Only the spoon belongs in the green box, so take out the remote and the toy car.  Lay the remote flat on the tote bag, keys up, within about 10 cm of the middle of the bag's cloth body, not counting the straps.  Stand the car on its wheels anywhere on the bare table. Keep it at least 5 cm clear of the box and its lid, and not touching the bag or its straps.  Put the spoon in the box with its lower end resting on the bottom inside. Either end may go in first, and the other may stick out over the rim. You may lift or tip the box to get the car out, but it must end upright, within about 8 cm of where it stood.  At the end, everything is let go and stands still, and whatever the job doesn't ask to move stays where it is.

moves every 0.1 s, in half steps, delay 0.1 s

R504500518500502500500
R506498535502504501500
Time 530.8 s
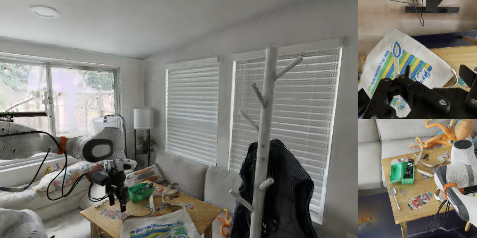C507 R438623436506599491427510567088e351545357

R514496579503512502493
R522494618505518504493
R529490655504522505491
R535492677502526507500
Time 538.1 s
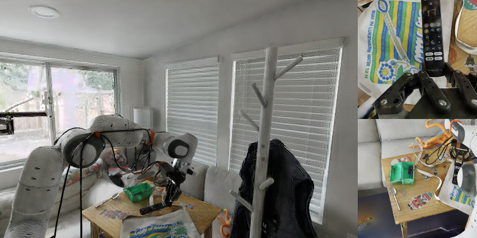C507 R491635461465592486463500593037e418546407

R548558406494496521490
R540546429495496516490
R527524465494494511490
R516508489495494506490
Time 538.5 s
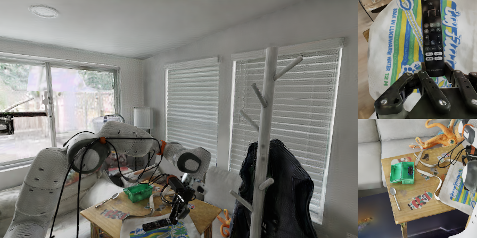C507 R497643447457589485464498593037e424548405

R512496504496494505490
R512492507498494503490
R512494507498494503490
R512494504498494503490
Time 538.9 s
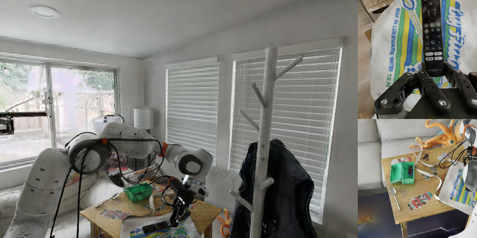C507 R497643447456589485463498593037e425549406

R514498505496494502490
R514500505
R511500506
R508500503
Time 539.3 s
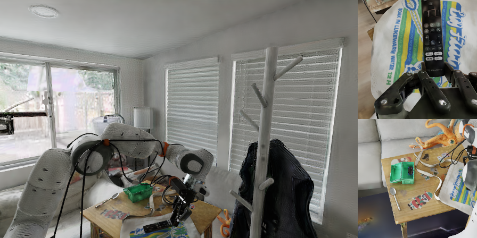C507 R498643447456588482461499592037e426550407

R504498501
hold
R498496499
R497498498
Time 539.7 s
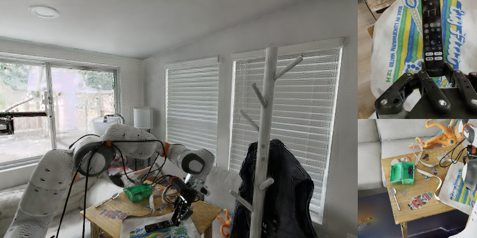C507 R499643448456588482461499592037e427551407

R497498498
R497498498
R497498498
R497498498
R497498498
R497498498
R497508498
R497518498501502498490
R497540498501504498490
R497562498501506498490
R500568500502506497490
R502568501502506497490
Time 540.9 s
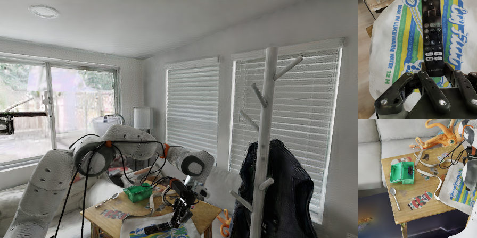C507 R498648447456588482461499592037e428551407

R502552504501506498490
R504536505501506498490
R505524506502506497490
R505516506501506496490
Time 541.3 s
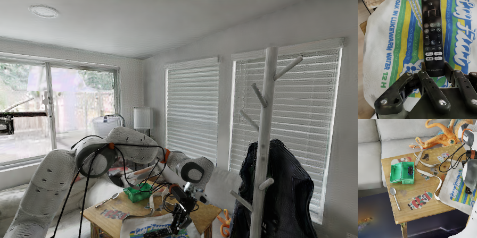C507 R498653446455587482461499592037e429552408

R505514506501506496517
R505514506502506497517
R505514506502506497517
R502512507502506497511
